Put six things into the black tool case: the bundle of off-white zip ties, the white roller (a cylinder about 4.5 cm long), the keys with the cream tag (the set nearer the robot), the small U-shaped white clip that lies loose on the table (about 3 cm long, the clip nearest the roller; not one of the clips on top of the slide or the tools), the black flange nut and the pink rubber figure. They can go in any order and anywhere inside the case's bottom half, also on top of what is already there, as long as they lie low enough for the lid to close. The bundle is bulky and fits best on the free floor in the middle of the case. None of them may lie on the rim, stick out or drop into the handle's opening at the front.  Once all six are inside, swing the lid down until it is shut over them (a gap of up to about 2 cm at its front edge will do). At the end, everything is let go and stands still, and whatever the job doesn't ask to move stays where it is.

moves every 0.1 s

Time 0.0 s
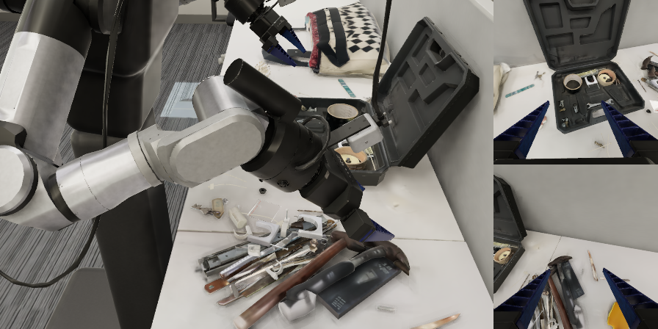C535 R544622388579559518519504402104e427593367 L530625545575561472467497406104e416594572

R495502505501503502460 L500502502500498502466
R490505510503507504460 L500504505499496504466
R479510524506513507460 L501507510498492507479
R470514532507518511467 L501511516498488511500
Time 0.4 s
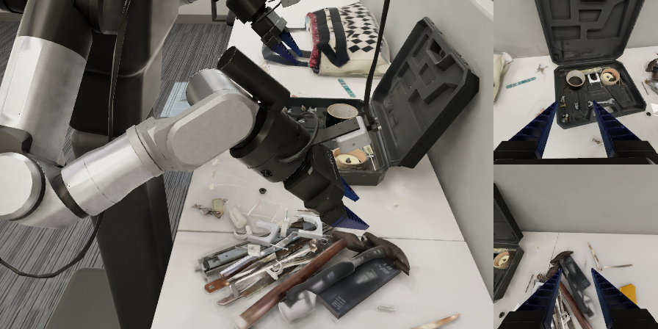C535 R537625392576565508501511401053e428597371 L530627549571566478477492403070e420595572

R467514540509519512480 L501514518498486513500
R468513540509521512492 L502515519497485514500
R474514541509521512500 L501515520497484515500
R482513542509521512500 L502515521497484515500
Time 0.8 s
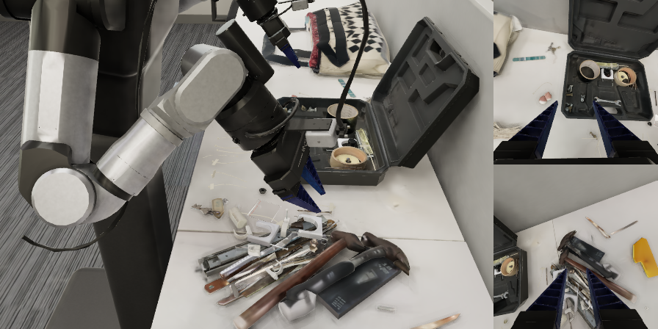C535 R525632407563578494466521408039e436606382 L530634557559580490503486401070e431597575

R477514544509521512500 L502515520497484515500
R468515545509521513500e565458456 L501515521497484515500
R458516539508520513500 L501515521497484515500
R446519533507525516500e587424454 L501516521497484515500
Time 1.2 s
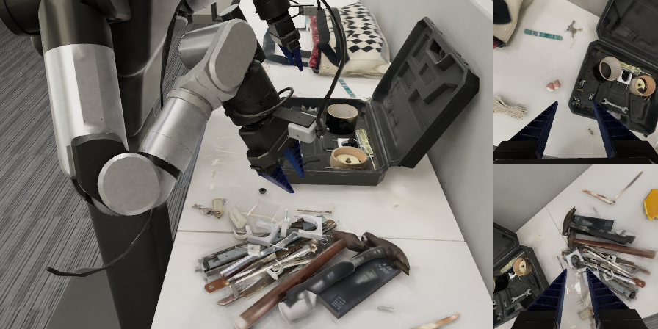C535 R516636425550586494443527423039e455600379 L530640565541591499530485406070e444595578

R435525532508531519500e586428479 L501516520497484515500e530484513
R430527530507535522500e573447500 L501516520496483515500e530480514
R430529530507538523500e557467517 L500516522497483516500
R435528532507538523500e539488526 L499516521497484516500
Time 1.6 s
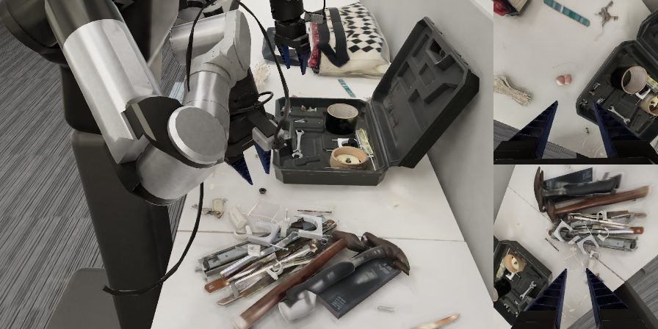C535 R498644438527596493416520450039e473589378 L531647574520598502554490417070e457590581

R441525538508535521500e520507531 L501516519497484515500e532483504
R451521541508530518500e505518529 L500517518497483516500e533480503
R466524532507520513500 L500521516498488511500
R476528523506515509500 L499525511499493506500
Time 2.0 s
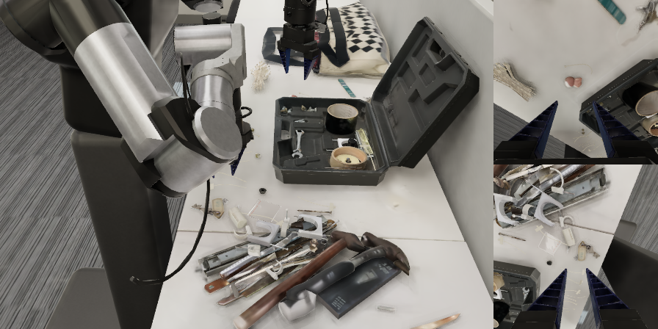C535 R480653454503600499401503488039e476593387 L531654580502600500570499429070e468585581

R485525511502508505500e496504501 L498522506499497503500
R493520504e506494498 L499515501e503495502
R500511498 L500507500e501494504
R500504498 L499502503
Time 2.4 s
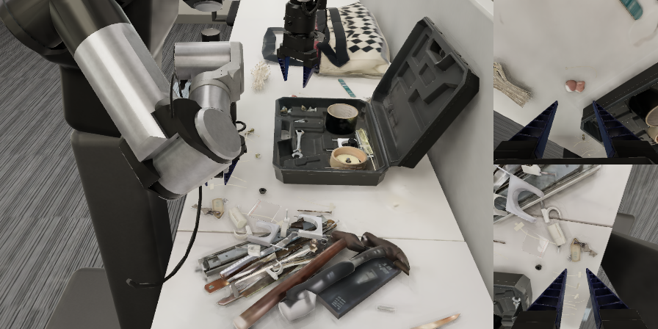C535 R477660456500600500400500492039e475594387 L531660580500600499572499430070e469585580

hold
hold
hold
R501503499 L500504502501502500500
R501507499 L501507502501504500500
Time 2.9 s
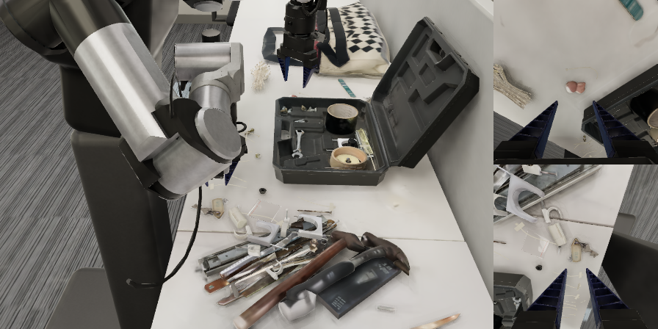C535 R478661456501600500400501492039e475594387 L531660581500600500570500429070e469585580

R501516497 L502515501500508500500
R500523497e501496495 L503523501500511500500
R499524496e501497496 L501524501500506501500
R501521497 L500522500
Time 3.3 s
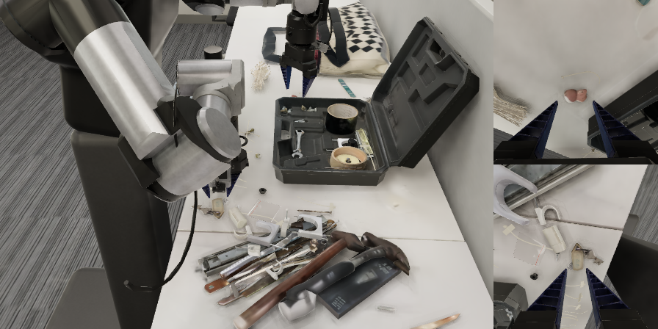C535 R478669455501600500400501492039e475594386 L532669582500600500562500422070e471587578

R499516498 L500516500
R498512499 L499512499
R498507501 L500507499
R498504501 L500505499
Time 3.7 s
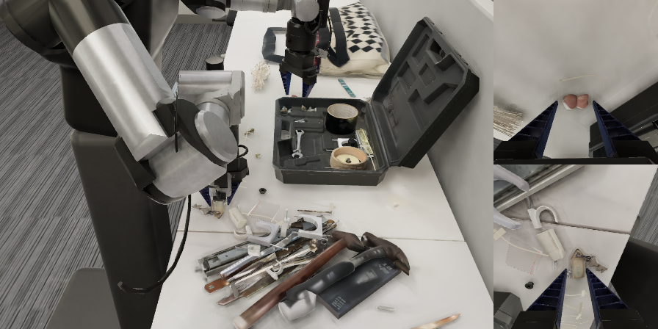C535 R478673455501600499400501492039e473595386 L532673582500600500562500422070e472588576

R498502501501500501462 L500502500500500500460
R499501501501500501462 L500501499500500500460
R499500500500500500473 L500501499500500500460
R499500499500500500473 L500501499500500500460
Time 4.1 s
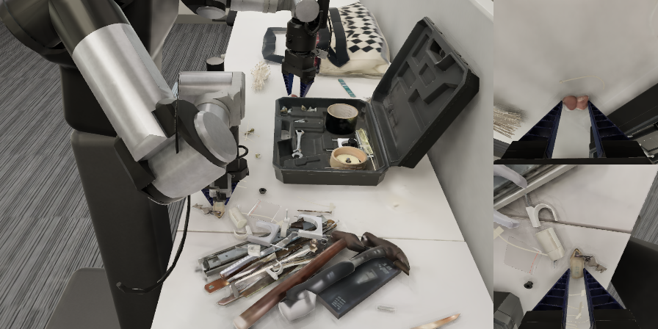C535 R478673455500600500400500492028e473595386 L532673582500600500562500422051e472588576

R499500499500500500473 L500501499499500500460
L500500499499500500460
R499496500 L500496499
R499492500 L500492499
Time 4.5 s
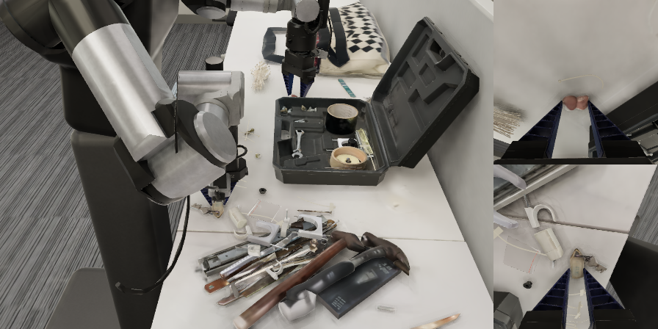C535 R478673455500600500400500492028e473595386 L532673582500600500562500422051e472588576

R501478501 L500477501
R503465501 L499465502
R504463502 L501463502
R503467501 L500468501
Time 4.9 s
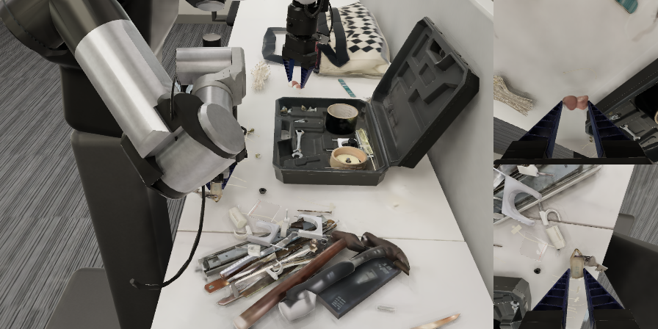C535 R477660455499600500400499492028e477591386 L532660582500600499562500422051e471584580

R502477501e518482501 L500478501e498484511
R503485501e518481501 L500486501e499485509
R503493499 L499494501
R501497500 L500498500
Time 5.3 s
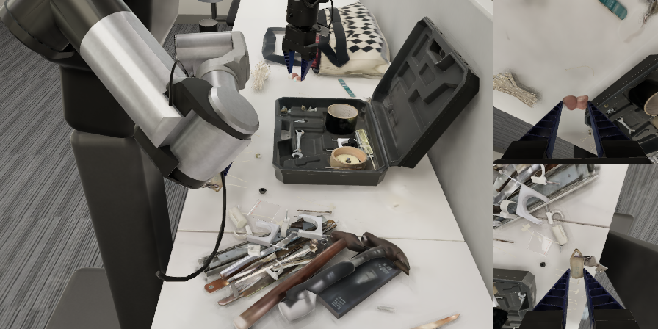C535 R478655455500600500400500492027e482586386 L532655582500600499562499422051e470580583

hold
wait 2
R509499505 L500499495
R516498510 L501498490
R534496522501500498490 L501497478
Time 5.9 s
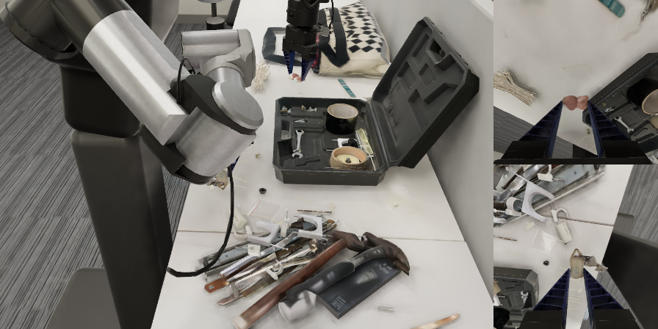C535 R482655457500600500400500492027e484585389 L532654579500600500563500422051e470580583

R546495530502500497490e523486525 L501495467
R555493534502501497490e524483529 L502494458e506498498
R557493534501501497490 L503493454e509496498
R557493536502501497490 L502493453
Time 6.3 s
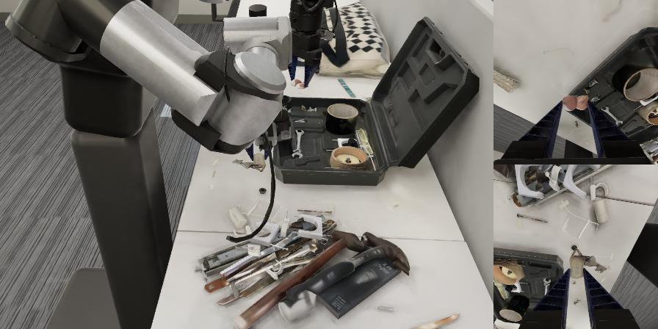C535 R504652471504600502400504492027e493580400 L532652562500600500563500423051e473580581

R556493535502501497490 L502493452
R557494534502501497490 L502501454
R556494534502501497490 L503508456e516502488
R546509527 L500518471e511500493
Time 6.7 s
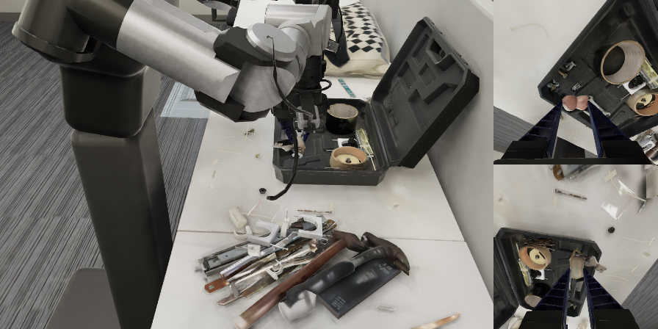C535 R526651484508600505401508492027e497577415 L533654544500600499563499422051e478583576

R536523521501501499490 L501523486
R520534509 L499529496
R508537502 L499529498
R500529500 L498523501
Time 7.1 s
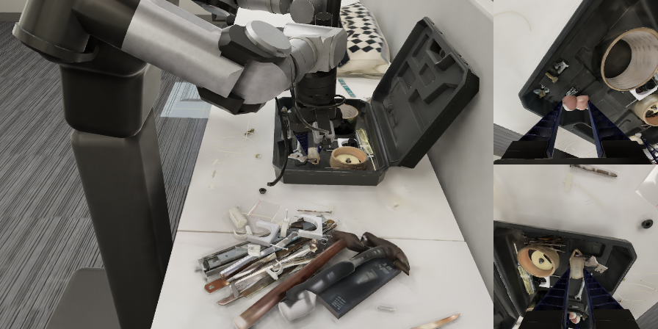C535 R534663488508599506401509492027e496579425 L533664541500600499562499422051e479586573

R498518499 L498516500
R500509500500500499514 L499510501501500500514
R499506500500500500513 L499506501501500500513
R499502502500500500511 L499503500500500500511
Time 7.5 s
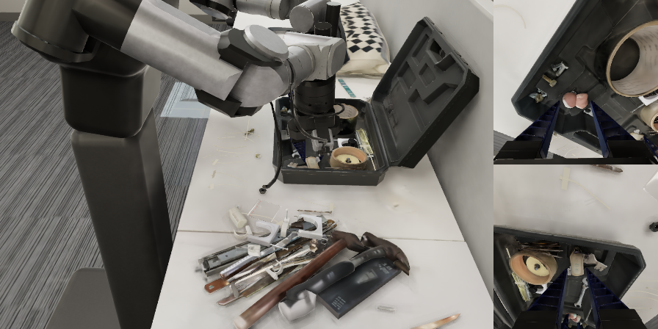C535 R534667488509599506401509493038e495580425 L533667541501600500562500422062e478587573

R499501501
R499492501e506490498 L499493500e502493504
R499483501e508486495 L500484500e503489507
R501463498 L501461503
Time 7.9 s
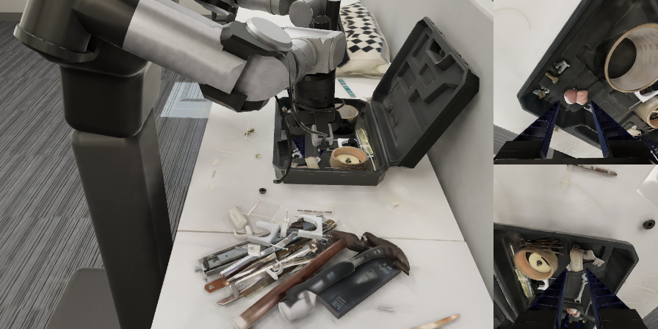C535 R533662488508600505401509493039e497577423 L532662542500600500562500422062e478584575

R497450497 L499445505
R486456486500496500500 L495450524500493499500
R472470473499493501500 L486465540500485499500
R463487463499491502500 L477482554501482500500e466465533
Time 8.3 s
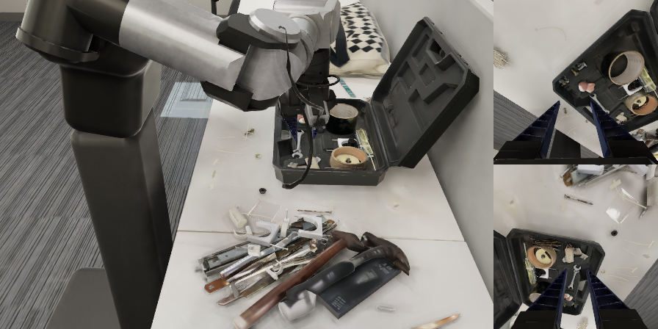C535 R526647479507600504401508487039e499571411 L528645553500600499573499431062e473573584

R461497462499491502500 L476491556500483500500e463464530
R459503459498492502500 L475494560501482501500
R458503460498491502500 L475494559500481500500
R459502459498491502500e482507460 L475494559500481500500
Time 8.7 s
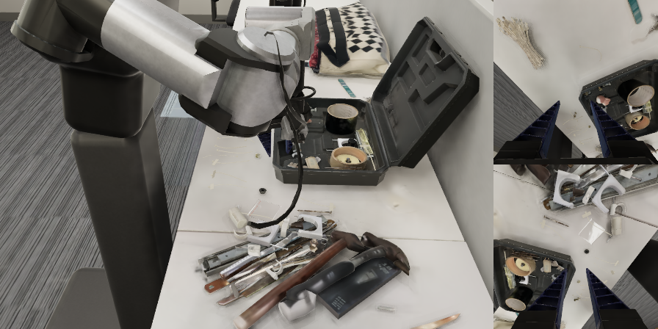C535 R509647463504600502403505475039e494572393 L519642577501600499588499452062e458560594

R459502459498492502500e479507461 L474495560501481501500
R459503460499492503500 L475494560501481500500
R460503460499491502500 L475493561501481500500
R469515469499494502500 L478502554501483501500
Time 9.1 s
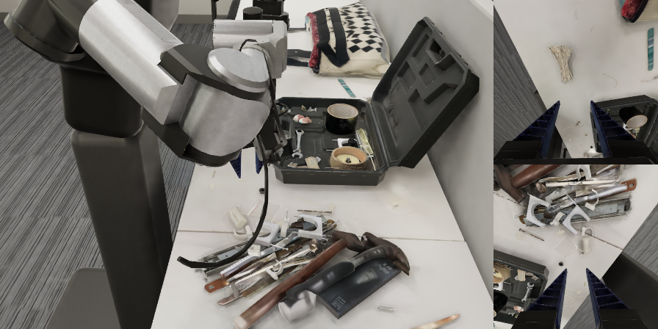C535 R494649446501600500406501465039e486573379 L509640600500600500597500477062e448554596

R477527479499495502500 L481512547500485500500
R487524489 L489517526500491500500
R494517496 L495516510500496500500
R500508500 L501509501
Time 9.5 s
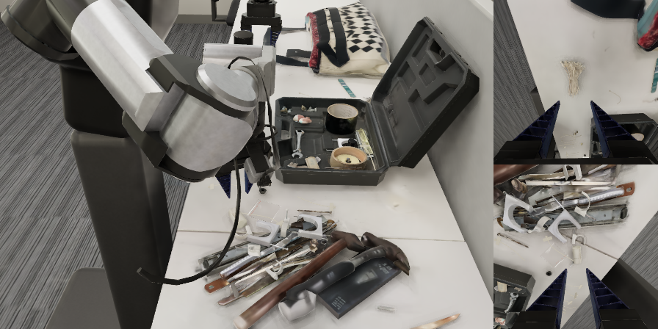C535 R489657442500600499408500462039e481575375 L505645610500600500599500487062e446557596

R498503501 L499503501
hold
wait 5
R500502500 L500505500
R500504500 L499510500500502500500
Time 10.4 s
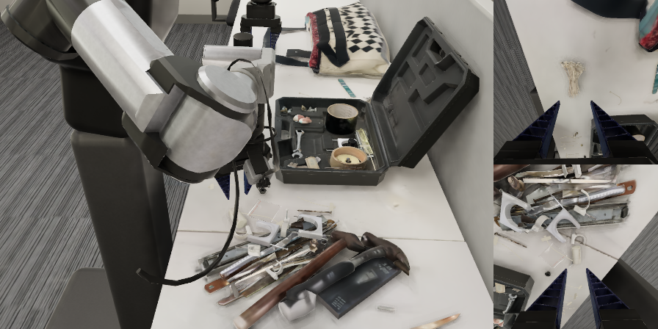C535 R489658442500600500408500462039e481576375 L505647610500600500599500487062e446558596

R500508499 L497520501
R500511499 L497527502500502500500
R500515499 L497527500
R500518499 L499524500
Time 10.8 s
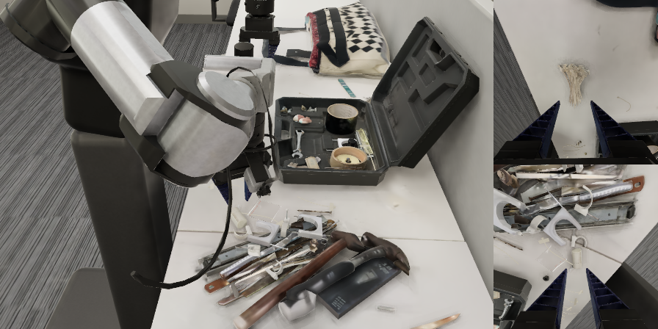C535 R489663442500600500408500461039e480578376 L504657610501600500599499484062e447564595

R500518498 L500523500
R500517499 L500523500
R500515500 L501523500
R499515500 L500524501
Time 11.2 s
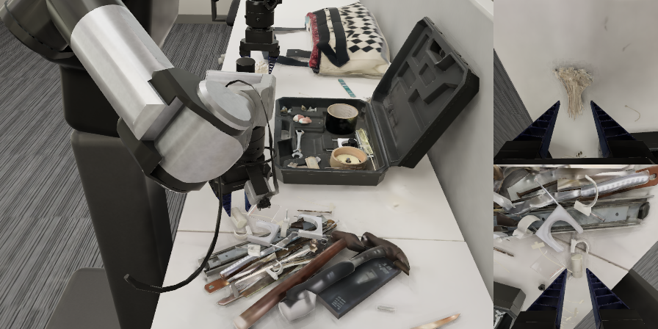C535 R489669442500600500408500461039e479581376 L504667610501600500599499484062e449570593

R500512499 L500518501
R500510499 L500512500
R500507500e495507500 L501506500
R499504500e495506500 L500504500
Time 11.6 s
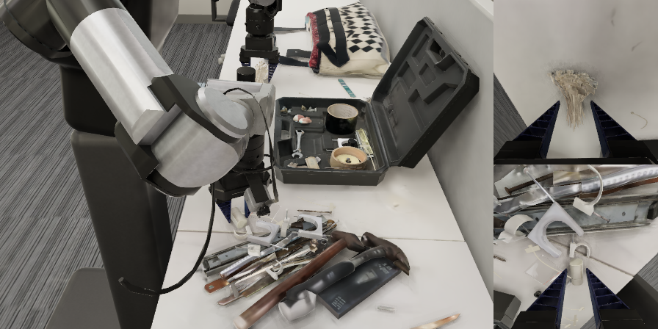C535 R489673442500600500408500461039e478583377 L504671610500600500599499484062e450573592

R500501500500501500461 L500502501500500500460
R502500500500501499461 L500501501500500500460
R501500500500500499476 L500500501500500500460
R501500500500500500479 L500500500500500500472
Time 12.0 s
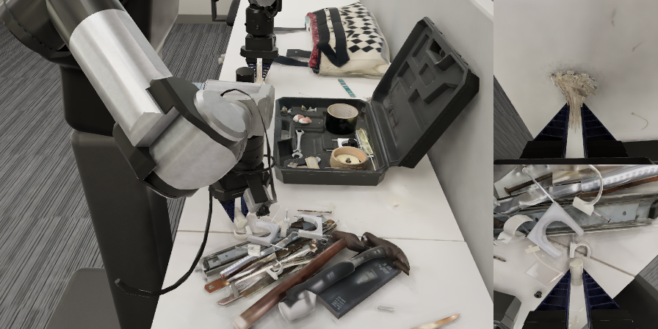C535 R489673442500600500408500462022e477584377 L504671610501600500599499484022e450573592

R500500500500500500479 L500500500500500500479
R500500500500500500479 L500500500500500500479
L500500500500500500479
R500496500 L500496500
R500492500 L500492500
